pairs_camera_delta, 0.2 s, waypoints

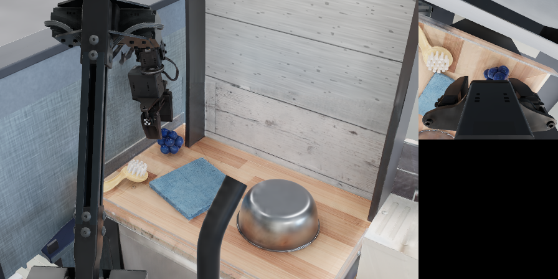R -80 -28 869, 11 85 52, 22 -53 82, 50. Camera 522, 0 -83 -55

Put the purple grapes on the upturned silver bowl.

position x=+7 y=+0 z=+10 rotation rx=-0.1 ry=+0.0 rz=-0.1 grip=+1
